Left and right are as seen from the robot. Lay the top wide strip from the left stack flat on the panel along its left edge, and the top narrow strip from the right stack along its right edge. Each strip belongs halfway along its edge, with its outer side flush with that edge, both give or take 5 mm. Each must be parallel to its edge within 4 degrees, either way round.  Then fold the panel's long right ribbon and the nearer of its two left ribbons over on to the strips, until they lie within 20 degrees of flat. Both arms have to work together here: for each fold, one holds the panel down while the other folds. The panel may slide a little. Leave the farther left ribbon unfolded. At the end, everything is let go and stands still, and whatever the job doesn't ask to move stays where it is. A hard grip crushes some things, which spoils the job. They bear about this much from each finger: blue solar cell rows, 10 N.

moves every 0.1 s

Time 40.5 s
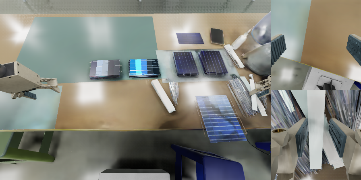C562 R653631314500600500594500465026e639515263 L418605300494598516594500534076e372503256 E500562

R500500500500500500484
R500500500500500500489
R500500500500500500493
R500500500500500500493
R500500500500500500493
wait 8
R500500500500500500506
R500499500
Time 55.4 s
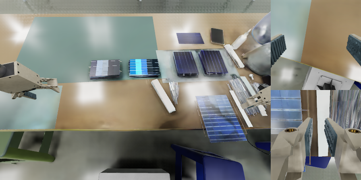C562 R628625296500600500600500506016e632496254 L418605300494598516594500534076e372503256 E500562

R489499492
R489500492
R500500500
R500500500
R497501498
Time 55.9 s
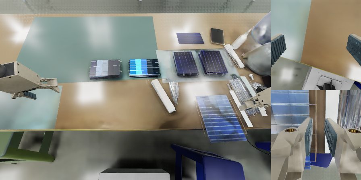C562 R625625294500600500600500506016e631494254 L418605300494598516594500534076e372503256 E500562

hold
hold
hold
R503502495500500500514
R505503491
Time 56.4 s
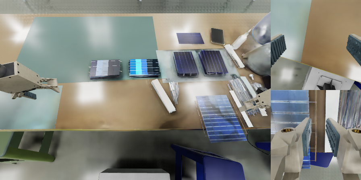C562 R625626293500600500600500506020e631494253 L418605300494598516594500534076e372503256 E500562

R506503490500499500500
R505503491500498500491
R505503492500499500495
R505503493
R504503493
